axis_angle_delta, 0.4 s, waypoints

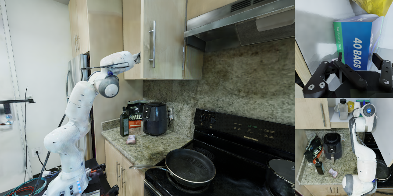R 772 -148 709, 86 -11 -49, 49 -7 87, 73. Camera -55 -735 576, 62 77 -15, 78 -63 1

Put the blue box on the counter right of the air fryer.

position: 0.4 1.3 -2.4; rotation: 0.08 1.00 0.04 1.1; gripper: 7.4
